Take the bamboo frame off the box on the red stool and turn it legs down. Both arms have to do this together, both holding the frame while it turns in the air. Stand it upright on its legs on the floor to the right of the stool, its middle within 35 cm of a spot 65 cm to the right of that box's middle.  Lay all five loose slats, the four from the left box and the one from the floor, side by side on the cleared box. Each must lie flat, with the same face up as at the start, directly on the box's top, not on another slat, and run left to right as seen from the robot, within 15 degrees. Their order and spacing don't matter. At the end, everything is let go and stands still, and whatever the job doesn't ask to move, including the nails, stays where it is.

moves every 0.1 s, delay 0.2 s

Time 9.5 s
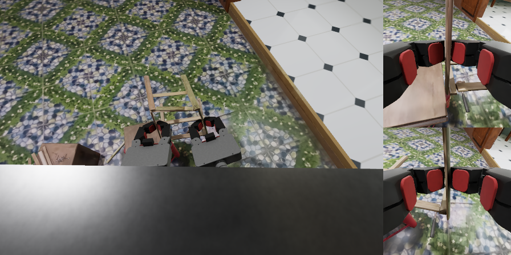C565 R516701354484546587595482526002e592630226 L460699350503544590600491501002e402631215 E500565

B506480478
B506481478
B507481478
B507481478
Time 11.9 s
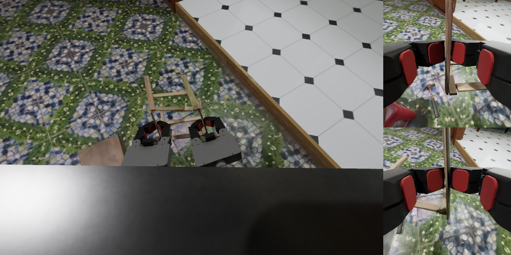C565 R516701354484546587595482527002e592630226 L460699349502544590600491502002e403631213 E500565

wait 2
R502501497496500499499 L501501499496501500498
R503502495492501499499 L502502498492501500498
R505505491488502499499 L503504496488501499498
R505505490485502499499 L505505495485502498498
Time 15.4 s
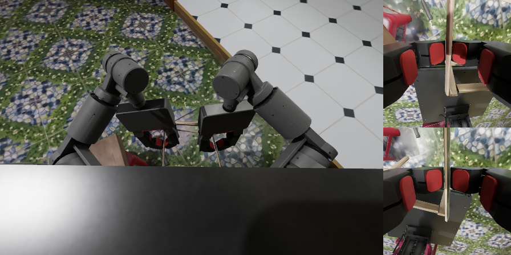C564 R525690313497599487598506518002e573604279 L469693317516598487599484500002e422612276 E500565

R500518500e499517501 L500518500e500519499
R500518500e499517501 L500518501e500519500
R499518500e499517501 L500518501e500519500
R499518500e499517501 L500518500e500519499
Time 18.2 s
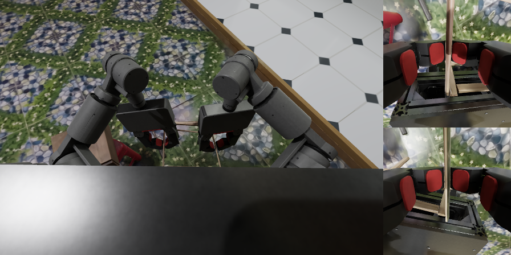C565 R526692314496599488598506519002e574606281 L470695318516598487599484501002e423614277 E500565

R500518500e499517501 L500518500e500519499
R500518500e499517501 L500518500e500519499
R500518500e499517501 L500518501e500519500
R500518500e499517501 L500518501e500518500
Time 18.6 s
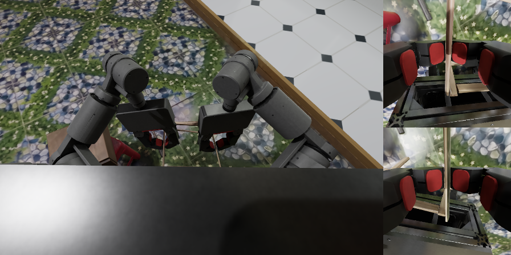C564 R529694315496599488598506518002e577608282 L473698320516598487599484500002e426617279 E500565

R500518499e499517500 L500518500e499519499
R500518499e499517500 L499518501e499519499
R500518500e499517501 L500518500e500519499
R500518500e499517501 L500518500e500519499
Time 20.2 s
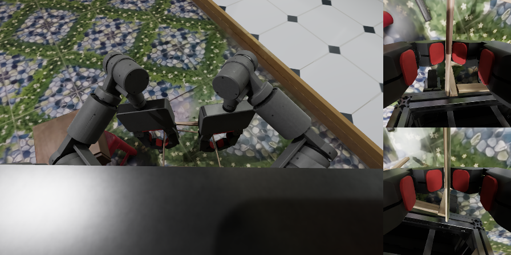C565 R528691315496599487598506519002e576605282 L471695319516598487599484501002e425613278 E500565

R500503500e499504502 L500503501e500506500
R500502500e499504502 L500503501e500506500
R500503500e499503501 L500503500e500505500
R500503500e499502501 L500502500e500504499
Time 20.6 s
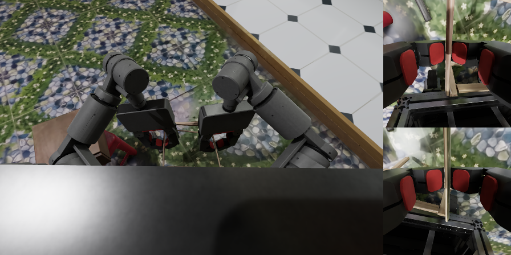C565 R528691315496599487598506519002e576605282 L471695319516598487599484501002e425613278 E500565

R500503500e499503501 L500503501e500504500
R500503500e499504501 L500503501e500505500
R500503500e499504501 L500503500e500506500
R500503500e499503501 L500503500e500505500
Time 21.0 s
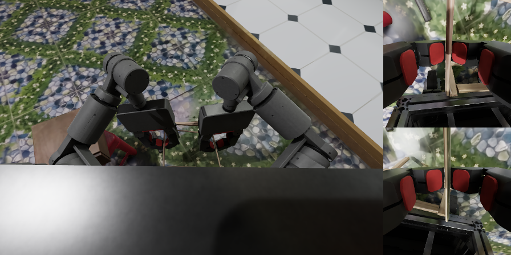C565 R528691315497599487598506519002e576605282 L471695319516598487599484501002e425613278 E500565

R500502500e499502501 L500502501e500503500
R500502500e499502501 Le500503500
Re499502501 Le500503500
Re499501502 Le500503500
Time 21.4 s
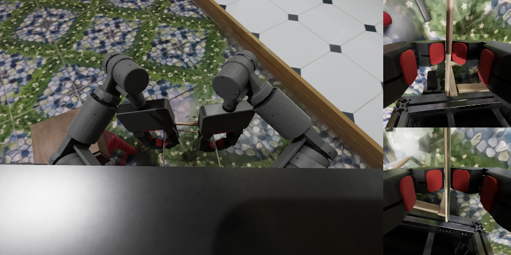C565 R528694314496599488598506518002e575608281 L471698319516598487599484500002e424616278 E500565

Re499501502 Le500503500
Re499501501 Le500503500
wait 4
R500502500 L500502499
R500503500 L500504499
R500504499 L500504500e485503505
R500504499e512497509 L500504500e481503507
R500504500e515496511 L499504500501500500498
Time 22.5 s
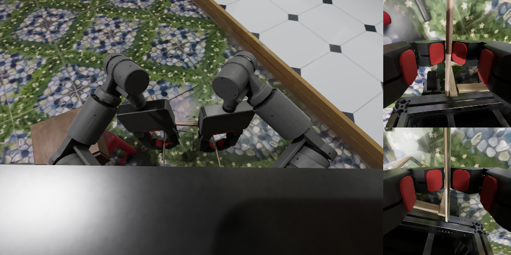C565 R528695314496599487598506518002e576608281 L472699319516598487599484500002e423617278 E500565

R500503499 L500503500
R501503500 L499503500e486500507
R500503500 L499504500e481498510
R500504500e511495509 L499504500
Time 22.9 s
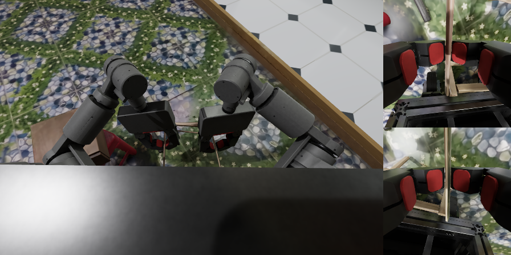C565 R528696314496599487598506518002e580607284 L472700319516598488599484500002e418617280 E500565

R500504500e513493512 L500504501
R500503499 L500503501e488498507
R501503500 L500503500e485497509
R500504500 L499504500
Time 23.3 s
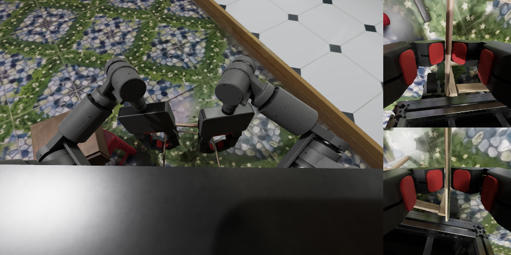C565 R528698314496599487598506518002e582606285 L472701319516598488599484499002e414616282 E500565

R500500500 L500500500
R500500500 L500500500
hold
hold
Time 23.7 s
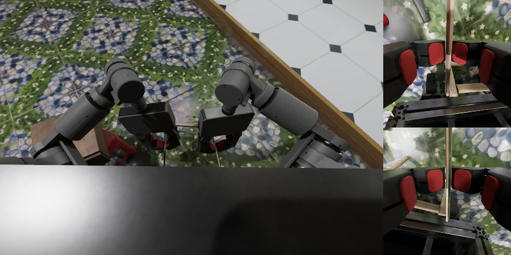C565 R528698314496599487598506518002e583606286 L472702319516598488599484499002e411616284 E500565

hold
R500499500500500500540 L500500500500500500540
R500498500500500500540 L500499500500500500540
R500497500500501500540 L499497500500500500540
R500496501500501500540e508493509 L499496499500500500540e489494510
R500494501500501500540e509491511 L500494499500500500540e488493512
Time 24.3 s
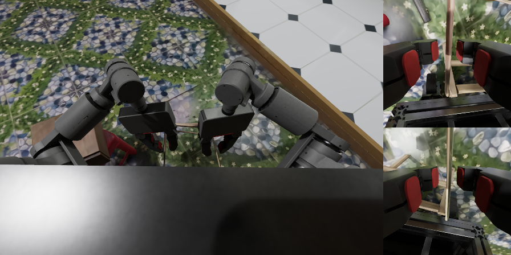C565 R528698313496599487598506520051e583605286 L472701319516598489599484500054e410615285 E500565

R501493502500501500531 L500493500500500500530
R501490501500501499516 L500489500500500500514
R500486500500502499505 L500486499
R500470501504504500500e507492509 L500470500503500502500e499490511
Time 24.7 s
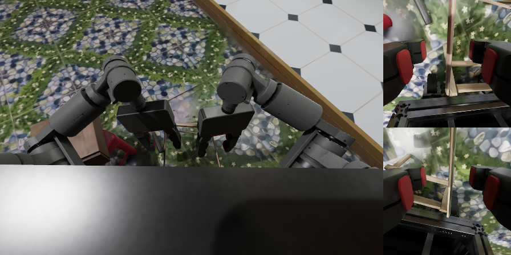C565 R528695313496599487598506520106e585603289 L471698320516598490599484500106e408613288 E500565

R500455501508505500500e508491510 L500455500506499503500e504487513
R501444501510506499500 L500443500508498504500
R502439501511507499500 L498439499509497505500
R507439508512507500500 L497437504510498505500
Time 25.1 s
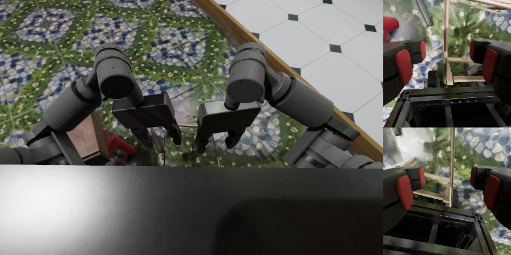C565 R528678313497600496599504515106e585599292 L471681320512599496599488501106e411608292 E500565

R513441514512507500500 L493438509510498505500e516466523
R527458526510506499500e516475520 L481451524510498504500e496464527
R537472538509505499500e533478521 L471463537510498504500
R544486544507505500500 L463480545508498504500
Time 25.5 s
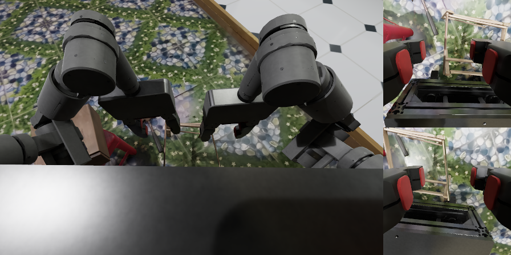C565 R532655318497599512600502509106e586593296 L470656324507599511600492502106e416598299 E500565

R545494545506505500500 L462491549506499503500e461479517
R546497546505505500500 L460496551505498503500e457479515
R545497546505504500500 L460496551505498503500
R546496546505504500500 L460496550505498503500
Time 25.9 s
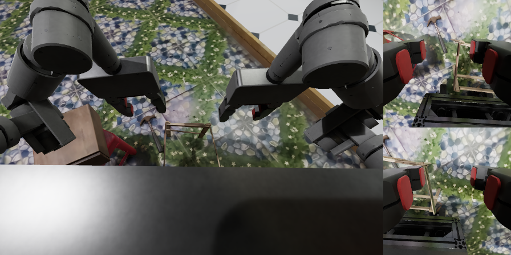C565 R551651336499598521600500503106e601588300 L453651345501598522600497506106e405589306 E500565

R546497546505504500500 L460496550505498503500
R528498527504504500500e514505496 L477498530503499501500
R509499508e499507497 L493499508
hold
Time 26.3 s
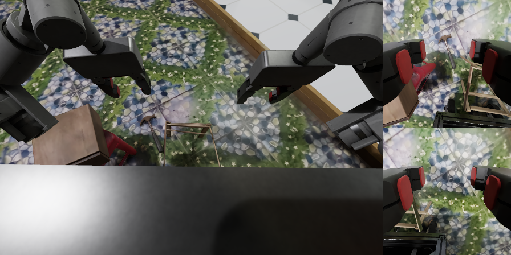C565 R570649353501596528600499498106e613587300 L439650364497596528600500509106e395584309 E500565

hold
B500504500
B499509501
B499514501
B499518502
B498520502
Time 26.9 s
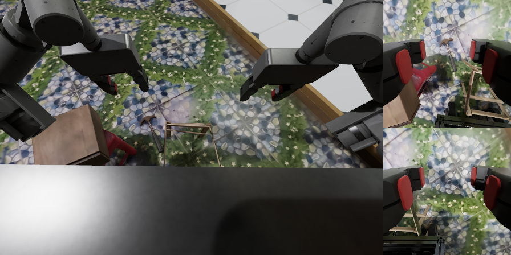C565 R568649353501596528600500498106e612588299 L439649363498596528600500508106e392584309 E500565

B498520502
B498521502
B498521502
B498521502
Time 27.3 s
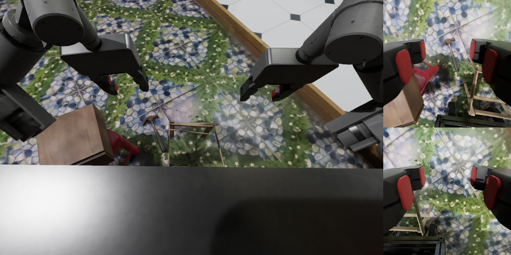C565 R562648352500596528600500499106e608587299 L433648361497596528600500509106e387582306 E500565

B498521503
B498521503
B498520503
B498520503
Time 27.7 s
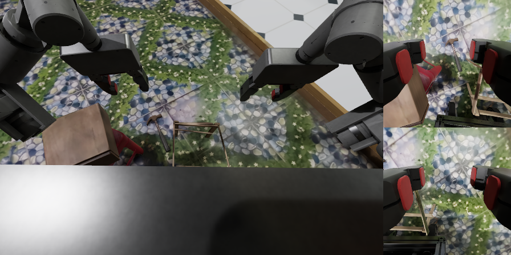C565 R565650357501596528600500498106e610589303 L435650367498596528600500508106e389584313 E500565

B498520503
B498521502
B498521502
B498521502
